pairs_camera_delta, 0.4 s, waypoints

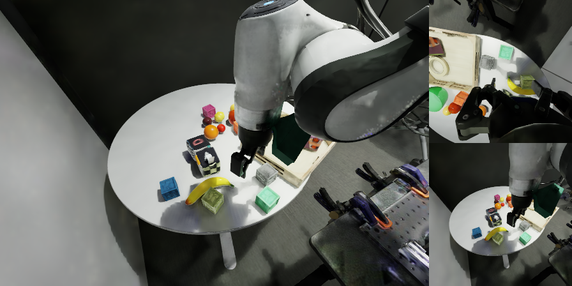R 101 59 459, 10 66 74, -65 61 -45, 88. Camera 566, -7 -70 -71

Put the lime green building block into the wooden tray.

position x=-106 y=+91 z=+66 rotation rx=-3.1 ry=-3.5 rz=-1.2
